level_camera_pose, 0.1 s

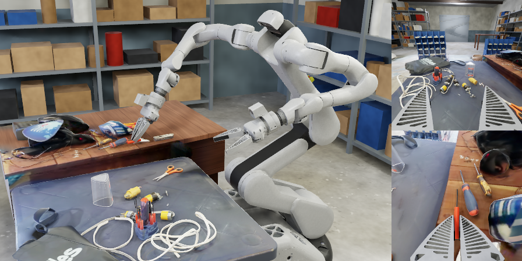R -290 758 1966, -48 81 -33, -56 0 83, 10. L 101 632 1568, -90 33 -30, -32 -1 95, 119. Camera 864, 0 34 94, 100 0 0
R427689742452581467444500583010 L525658642410533470468499595119

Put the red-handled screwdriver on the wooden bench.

R428692742453582467444501583006
